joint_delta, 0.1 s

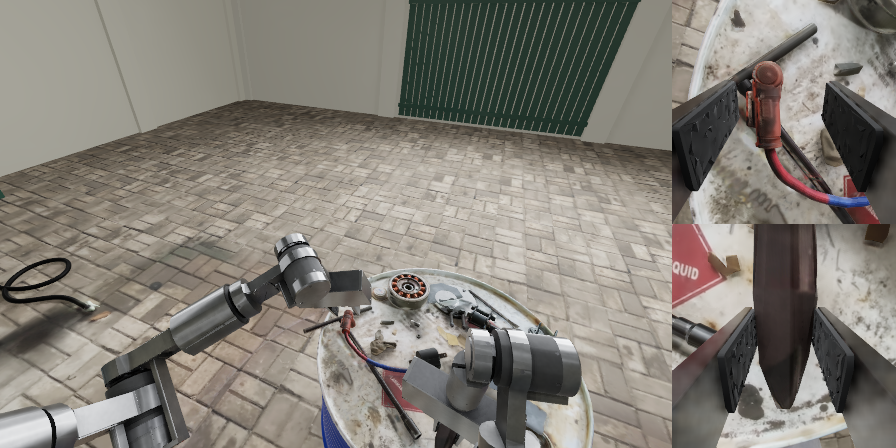R joints 120 -114 -98 -116 -39 135 23, 329 -208 53, 17 -13 -98, -59 -81 1, 31. L joints -132 -106 150 -82 -17 88 -60, 584 -32 85, 36 -31 -88, -18 -95 26, 47. Torso joints 286. Base. Camera 55 -2 688, 83 -1 -55, -1 -100 0

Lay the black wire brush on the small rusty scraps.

R497529484508547504544469 L500500500500500500500499 B500500500
